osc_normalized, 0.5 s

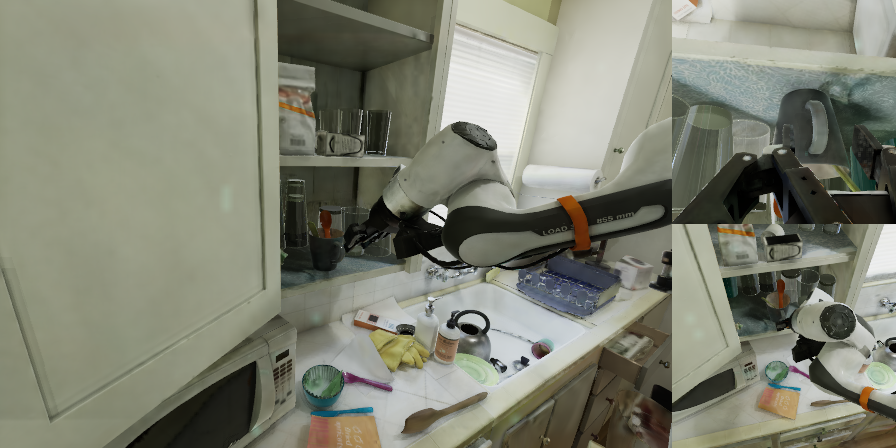R 602 87 466, 68 -12 -72, 18 98 0, 44. Camera 228 572 688, 65 -71 -27, -73 -68 5

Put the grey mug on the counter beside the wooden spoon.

[0.016, -0.003, -0.019, 0.006, -0.003, -0.001, -0.03]
